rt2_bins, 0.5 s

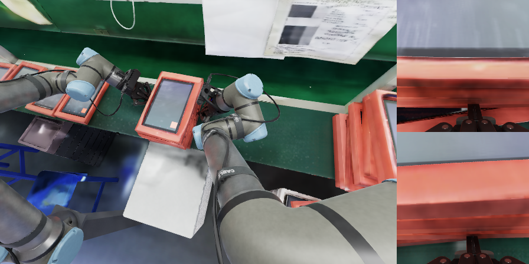R 610 -48 66, 3 61 -79, 100 -6 0, 0. L 622 184 70, -4 -61 -79, -100 5 1, 0. Camera 274 -212 739, 34 21 -92, 25 -96 -12

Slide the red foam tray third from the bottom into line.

0 131 128 126 127 129 131 255 129 133 126 128 128 132 254
